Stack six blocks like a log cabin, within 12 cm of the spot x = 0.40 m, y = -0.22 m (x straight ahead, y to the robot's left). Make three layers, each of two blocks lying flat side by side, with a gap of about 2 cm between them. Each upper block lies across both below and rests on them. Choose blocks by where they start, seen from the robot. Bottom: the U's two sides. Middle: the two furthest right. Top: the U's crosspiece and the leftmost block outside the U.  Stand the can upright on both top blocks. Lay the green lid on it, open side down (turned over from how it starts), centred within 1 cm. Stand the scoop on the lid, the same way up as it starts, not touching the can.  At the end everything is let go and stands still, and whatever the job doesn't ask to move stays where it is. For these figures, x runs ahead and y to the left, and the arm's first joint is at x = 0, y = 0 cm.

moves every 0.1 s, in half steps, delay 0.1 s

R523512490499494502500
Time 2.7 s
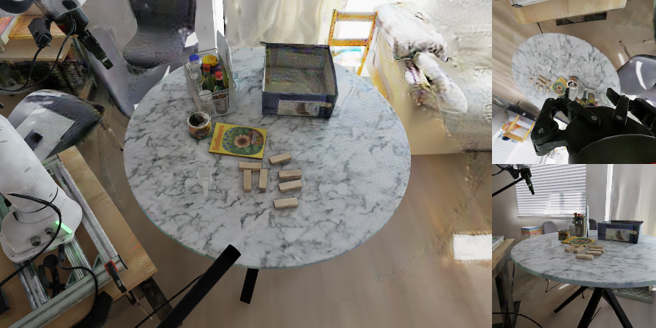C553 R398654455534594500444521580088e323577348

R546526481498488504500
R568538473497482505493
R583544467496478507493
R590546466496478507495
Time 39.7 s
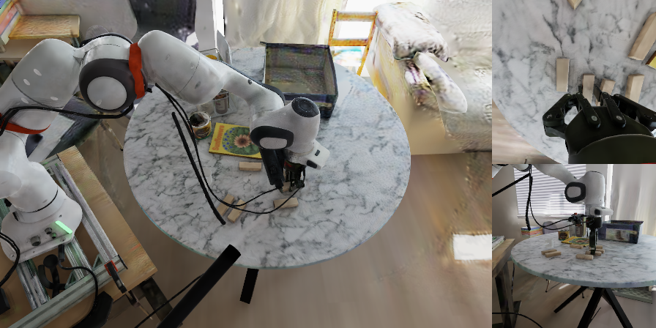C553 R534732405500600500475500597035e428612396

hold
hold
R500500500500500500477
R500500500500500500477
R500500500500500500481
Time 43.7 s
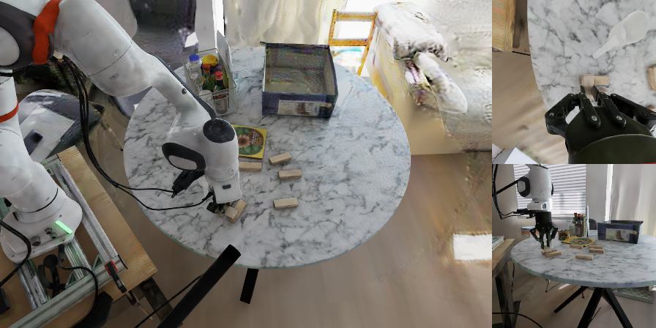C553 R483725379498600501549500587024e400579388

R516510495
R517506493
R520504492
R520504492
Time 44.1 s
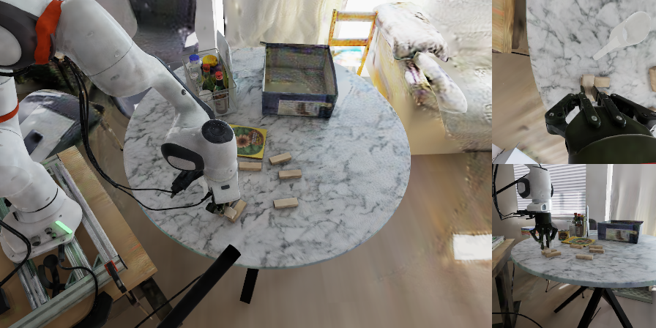C553 R482726380499600501549500587024e401579388

R520504492
R517504493
R514504494
R513502496
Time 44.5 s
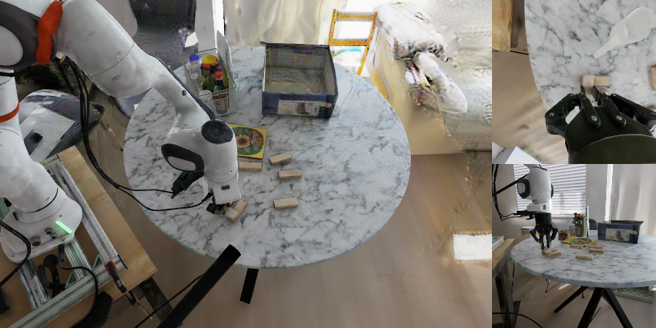C553 R483727379500600501549500587024e401579388

R510502498
R505500498
hold
hold
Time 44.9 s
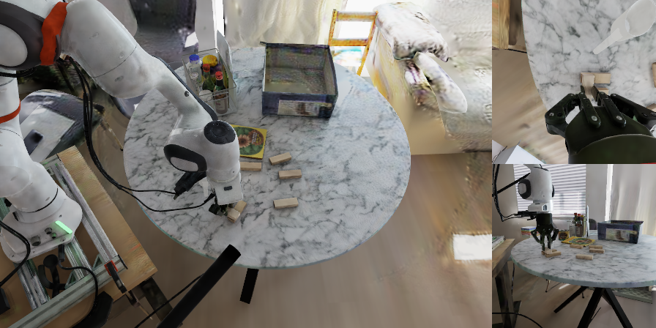C553 R485727378500600500550500587024e402580389

hold
hold
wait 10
R497498501500500500514
R497498501500500500511
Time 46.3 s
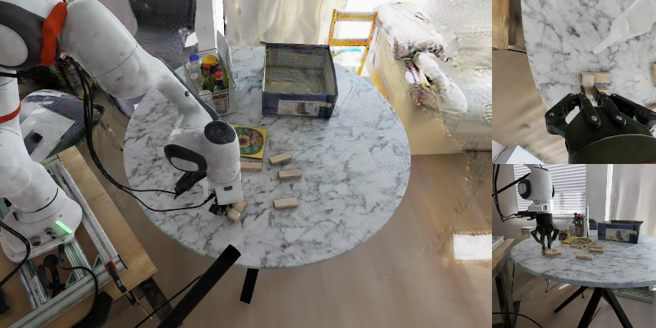C553 R485727378500600500550500587024e402580389

R497498501500500500511
hold
hold
hold
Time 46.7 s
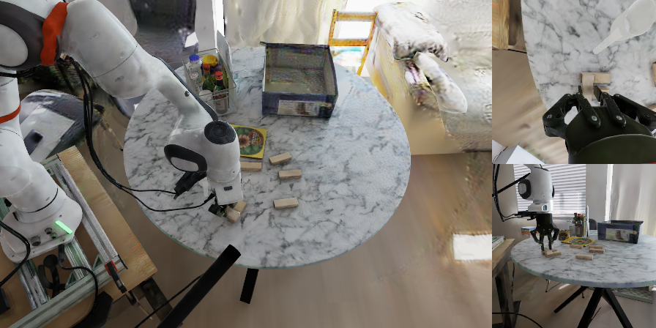C553 R485727379500600500550500587035e402580389

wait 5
R504476502500496500500
R508454502500492500500
R536426510500478500500
R561408516500466500500
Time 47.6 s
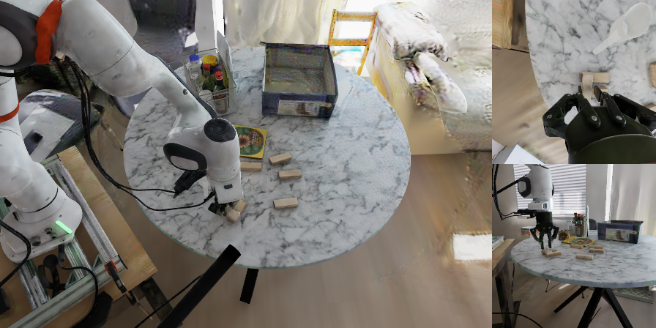C553 R485724378500600500548500588035e401579388

R585418522500460500500
R597438521500456500500
R589466515500462500500
R596490512497462501505
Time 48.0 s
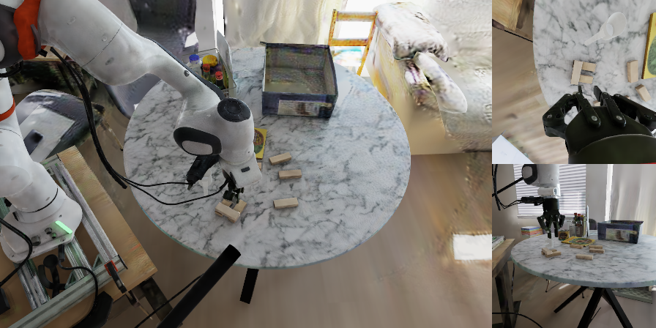C553 R494711382500600501532498595035e398577386

R602508513496460503505
R605518514496462503500
R612524518496462503500
R615528522497460501500
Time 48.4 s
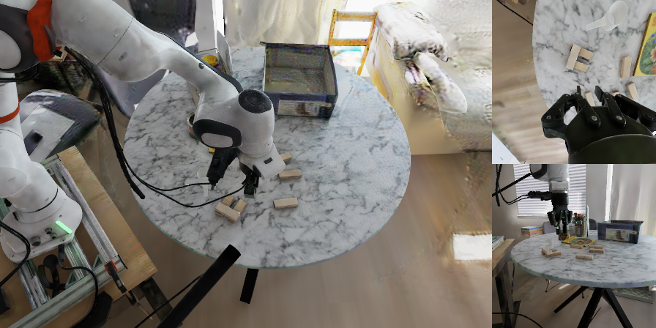C553 R506707384500600501516499599040e403580387

R614530524499462502500
R610534523499462502500
R603536522501466503500
R593538521502470501500
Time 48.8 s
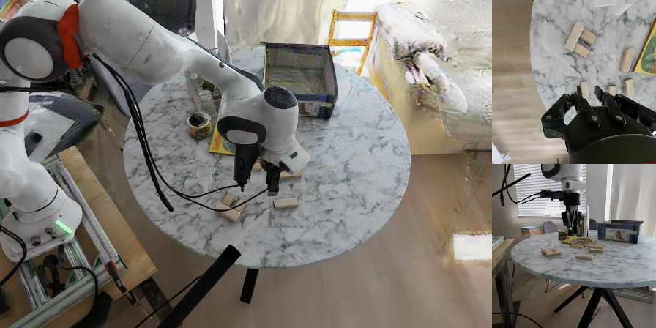C553 R518707386500600500499500600040e411587389

R582536520502474501500
R569534520502478501500
R553538519502482501500
R541542517502486501500
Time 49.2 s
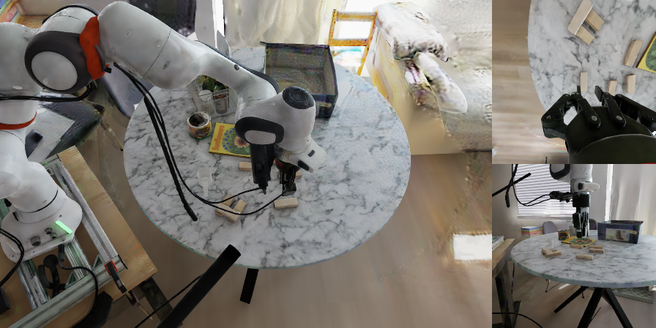C553 R527709388500600499489501599040e418593389

R531544514504488502500
R528546512504490502500
R526544511504492502500
R525542513504492502500
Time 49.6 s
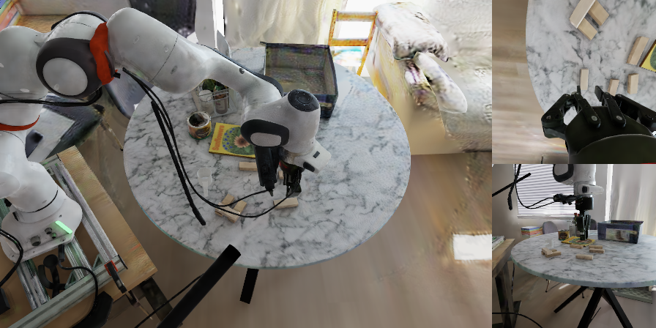C553 R530713388500600499485501599040e421597389

R524540515504492502500
R521534516504492500500
R519530515504494500500
R518526514504494500500
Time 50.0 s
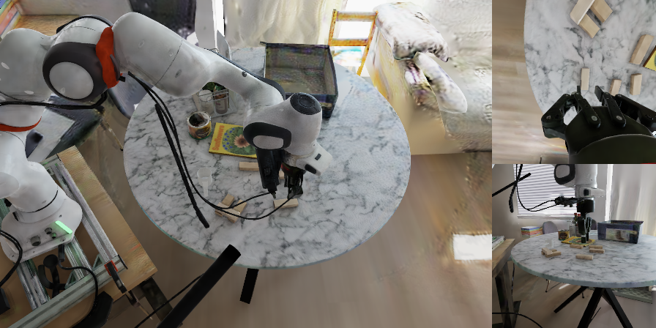C553 R531714388500600498484502599040e422598389

R516524513504494500500
R516524513504494500500
R516524513504494500500
R514522512
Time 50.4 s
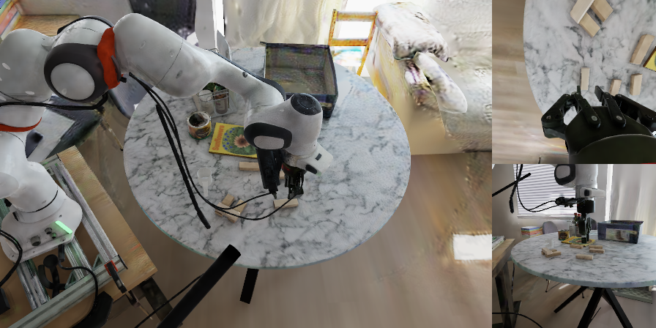C553 R531715389500600499483501599040e422599389

R511516508
R507508504
R504502502
hold
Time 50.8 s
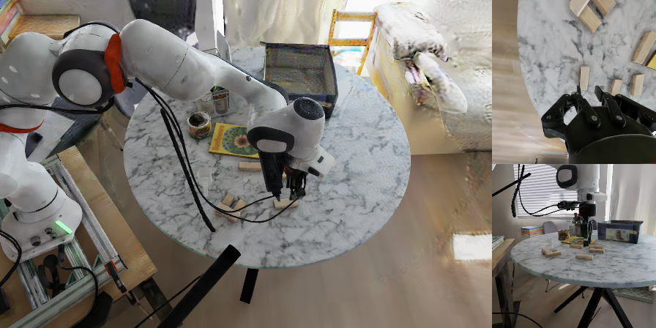C553 R533718390499600500481500598040e424602389

R499494502
R497496501
R496496500
R496498500
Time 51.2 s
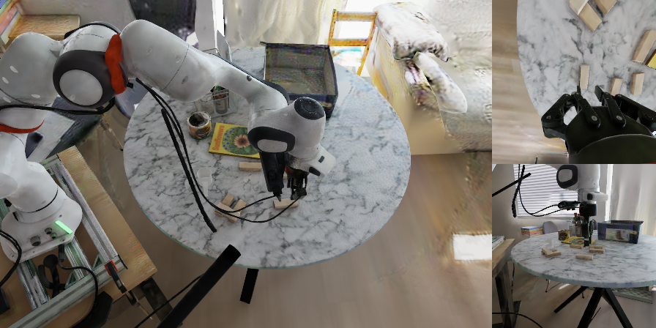C553 R533718390500600500481500598040e424602389

R496498500
R496498500
R496498500
R496498500
R496498500
R496498500
R496498500
R496498500
R496498500
R496498500
R496498500
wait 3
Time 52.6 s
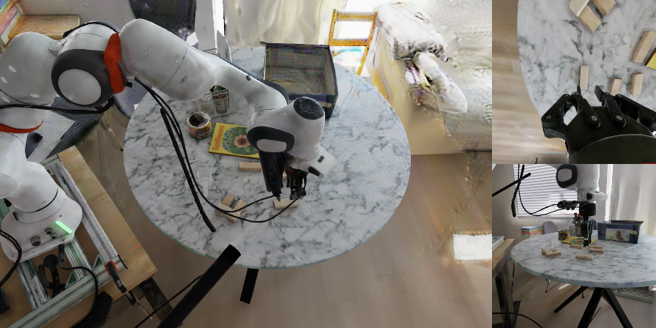C553 R533717390500600500482499598040e424601389

hold
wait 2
R493524496500502500500
R487542495
R485552494
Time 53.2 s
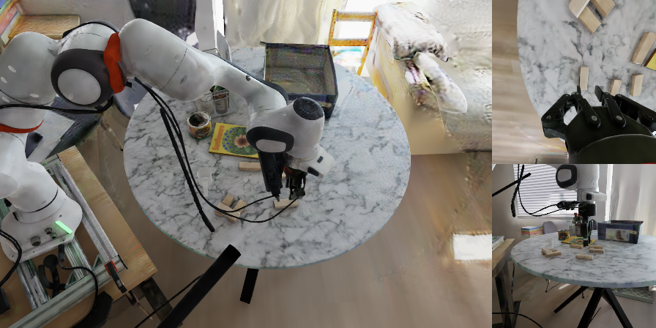C553 R532718390499600500482499598040e424601389

R494554495
R504550497
R511546497
R515540497
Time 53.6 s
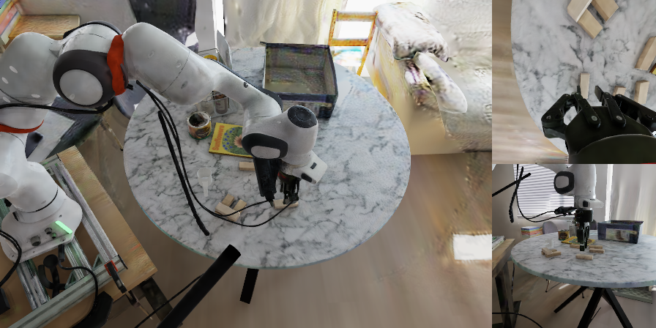C553 R528724389498600500482499598040e424602389

R515536497
R516534495
R515530497
R513528496
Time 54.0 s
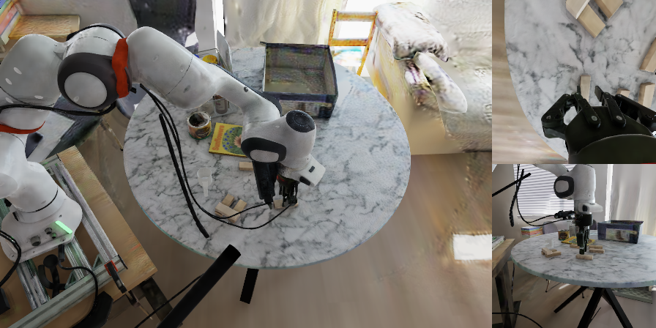C553 R528728389498600500482499598040e425603390

R512528495
R512522495
R513518496
R515516497
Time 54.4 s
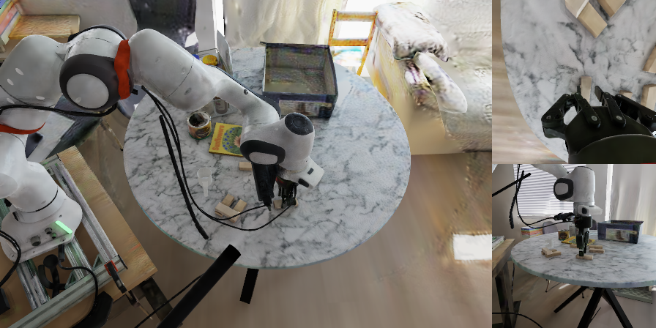C553 R528730389498600500483500598040e426604390

R515514497
R515514497
R515514497
R513512496
R511510497
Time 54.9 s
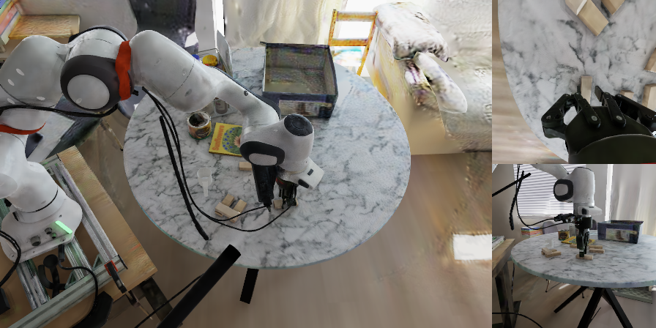C553 R528731389499600500483499599040e426605390

R510504498
R508500502
R507498504
R505498503
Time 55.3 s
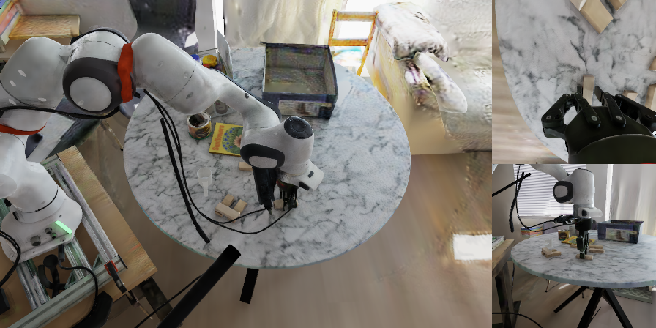C553 R529732389500600501483499598040e427605389

hold
hold
hold
hold
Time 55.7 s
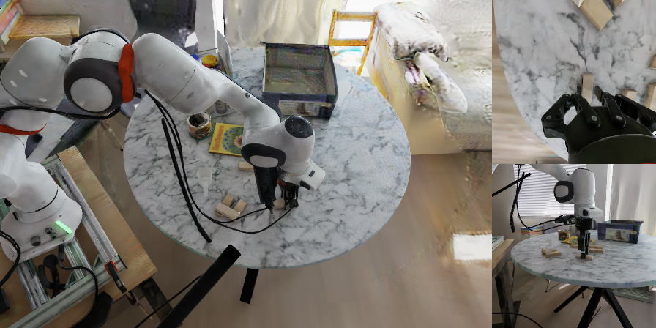C553 R530732389500600501482499598040e427606390

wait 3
R496498500499502502472
R496498500499502502472
R496498500499502502475
R498498499500502500486
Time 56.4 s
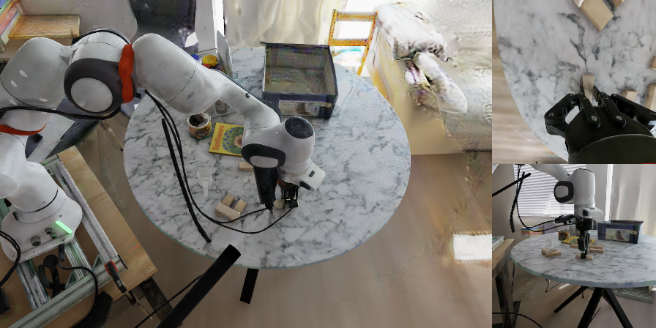C553 R530732389500600501482499598025e427606390

R498498499500502500488
R498498499500502500488
R498498499500502500488
hold
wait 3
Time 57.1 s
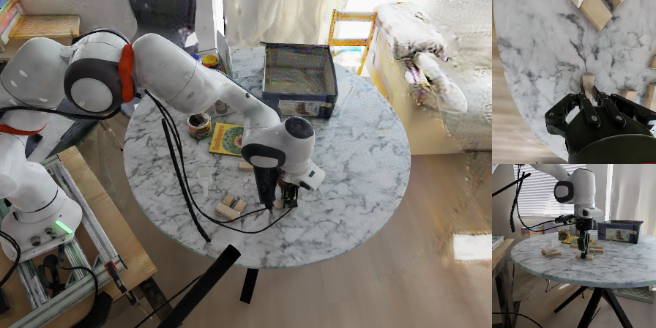C553 R530732389500600501483499599024e427606390

R489474499500506500490
R479448501500512500490
R453430500500526500490
R427418502499538502490
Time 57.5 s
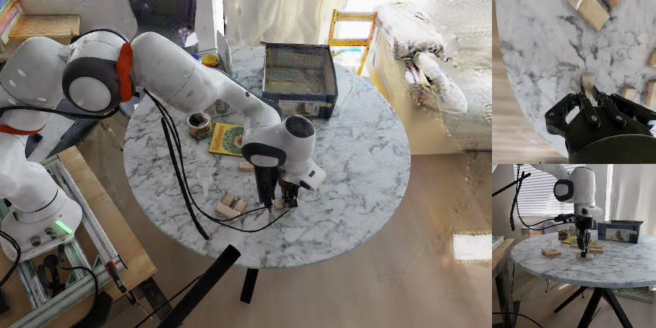C553 R530729388500600501487499599024e426604390

R399432504499546502490
R382450506499548502490
R398470505500536500490
R399484504499536497490
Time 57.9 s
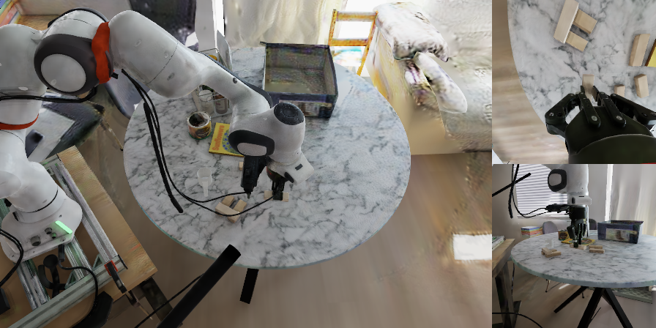C553 R520720389498600500509500600024e418594391

R399492499500538496490
R411496498498534495490
R408498499500536496490
R411498501500536496490
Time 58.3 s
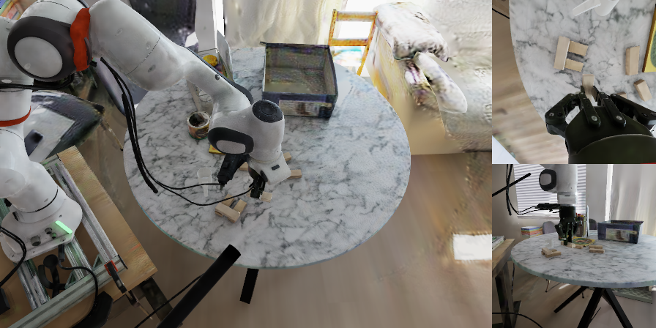C553 R507720388497600500528501596024e411587391

R416500501500534496490
R438498502501522494490
R452504502501516494490
R462510503499514493490
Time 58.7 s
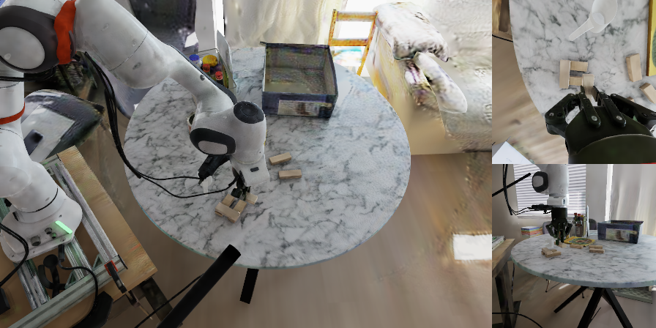C553 R497721388497600500543501590024e406583391

R468516501499514493490
R472518501499512493490
R477514501500508496490
R484512501500504496490
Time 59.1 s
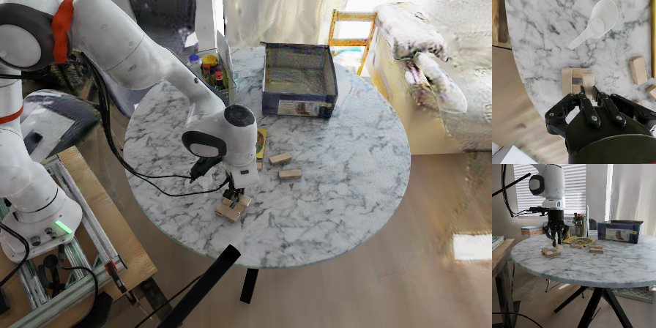C553 R492724388497600500549501587024e404582391

R490512502
R495512502499500493490
R495514502499500493490
R494516503
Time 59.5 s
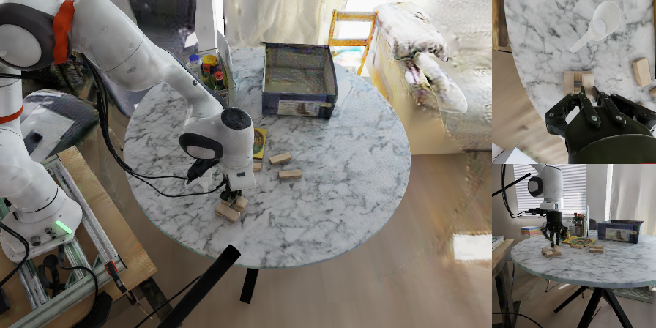C553 R491725388497600500551501586024e404582391

R495514504
R498510504
R500508504
R503506504
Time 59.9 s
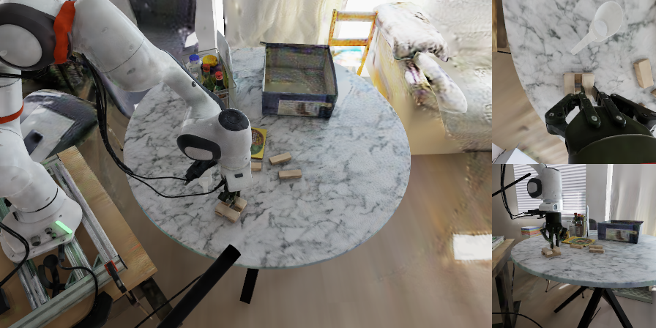C553 R490726388498600501551501586024e404582391

R503506504
R503506504
R501506503
R499504502
hold
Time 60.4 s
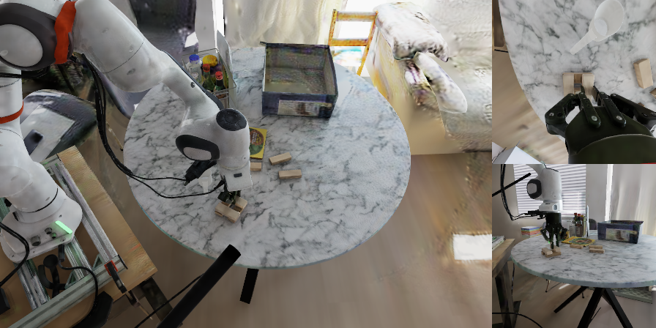C553 R490727388500600500551500586024e404582391

hold
hold
hold
R500500500500498500514
